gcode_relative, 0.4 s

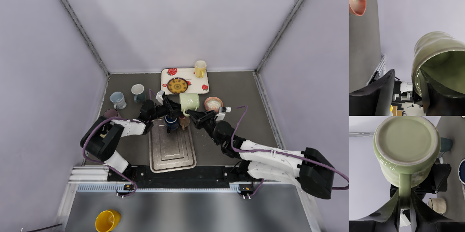R 246 -37 250, 88 48 -2, -2 -2 -100, 14. L 296 -4 195, 42 -91 -4, 6 -2 100, 39. Camera -108 18 852, 48 3 -88, 0 -100 -4

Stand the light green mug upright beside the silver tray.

T1 G91 G1 X0.0 Y0.0 Z0.0 A0.0 B0.0 C0.0 S0.0
T2 G91 G1 X0.0 Y0.1 Z0.9 A0.0 B-0.4 C-0.2 S0.0
